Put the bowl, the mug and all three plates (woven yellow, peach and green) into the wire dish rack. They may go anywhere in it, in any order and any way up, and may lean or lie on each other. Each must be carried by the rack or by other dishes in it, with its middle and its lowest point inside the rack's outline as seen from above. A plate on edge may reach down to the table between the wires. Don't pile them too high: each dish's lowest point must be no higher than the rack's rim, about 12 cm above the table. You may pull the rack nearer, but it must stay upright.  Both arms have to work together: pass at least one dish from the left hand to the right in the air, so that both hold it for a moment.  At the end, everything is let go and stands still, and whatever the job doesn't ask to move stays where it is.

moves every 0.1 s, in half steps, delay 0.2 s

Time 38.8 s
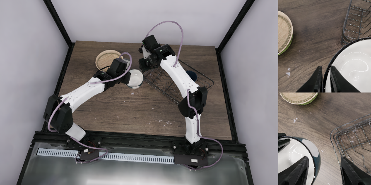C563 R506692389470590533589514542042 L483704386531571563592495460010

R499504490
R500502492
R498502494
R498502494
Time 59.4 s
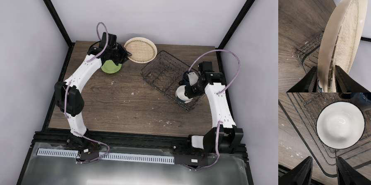C563 R567703353485596523594507532031 L490692406561568542557426536022

L583484489509534487490
L585488489509536485490
L597498486507540488490
L581498489505534488490
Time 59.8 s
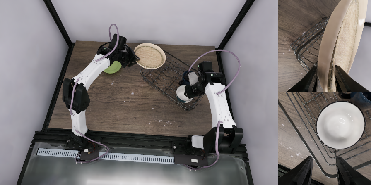C563 R567703353485596523594507532031 L500694403565568533562427528022

L585508481503534488490
L585510479501536488490
L595510482503538486490
L579502487505532486490
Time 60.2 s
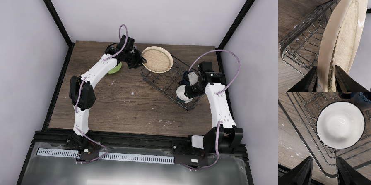C563 R567703353485596523594507532031 L510698400568569524566428520022

L575520481503532486490
L567528480501530486490
L559518488503526486490
L548526495501520486490
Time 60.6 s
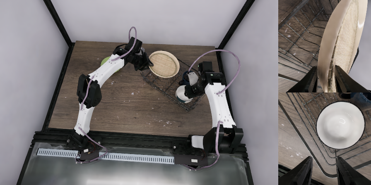C563 R567703353485596523594507532031 L520704398570570516569428513022

L536524498503516484490
L526508502503512482490
L522512503503510484490
L518516501501508486490
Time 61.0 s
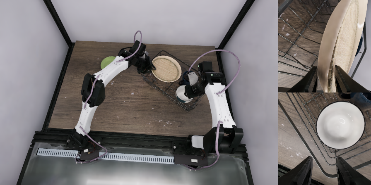C563 R567703353485596523594507532031 L523711397569571512570430510022

L516520499499508488490
L516514499499508488490
L516510501499508488490
L516512501499508488490
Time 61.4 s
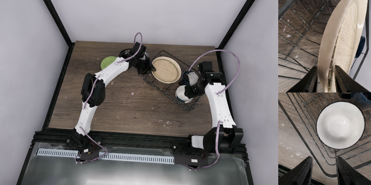C563 R567703353485596523594507532031 L523714397569571511571430511022

L516518501499508488490
L514524501497508490490
L514528499497506490490
L512526497496506492490
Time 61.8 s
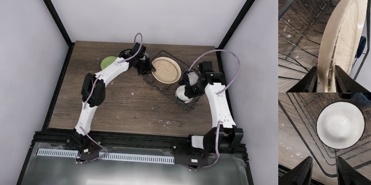C563 R567703353485596523594507532031 L523714397569571512570430510022

L512526497496506492490
L508524496494506492490
L508524496494506492490
L510524495494506492490
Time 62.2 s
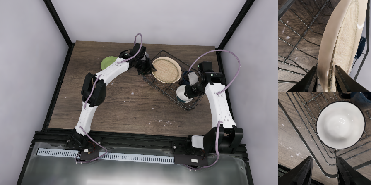C563 R567703353485596523594507532031 L524714397570570512569429509022

L510524495494506492490
L508524496494506492490
L508522496494506492490
L508522496494506492490
L508524496494506494490
L508524496494506494490
L508522496494506494490
L508524496494506494490
L508524496494506492490
L508522496494506492490
L508524496494506494490
L508524496494506494490
L508522496494506494490
L508524496494506494490
L508524496494506494490
L508524496494506494490
L508522496494506494490
L508524496494506494490
L508522496494506494490
L506522496494504494490
L504520496494504494490
L504520494494504496490
L504520494494504496490
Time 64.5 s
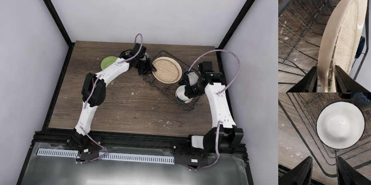C563 R567703353485596523594507532031 L524715398571569512569428509022

L504520494494504496490
L504512494494504496519
L504504494494504496519
L504504494494504496518
L504504496494504496500
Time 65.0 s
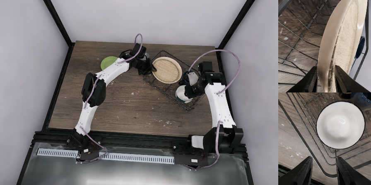C563 R567703353485596523594507532031 L524715397571569511569428509039

L486496493494504496500
L467488490494504496500
L451476489496504496500
L435464486496502496500
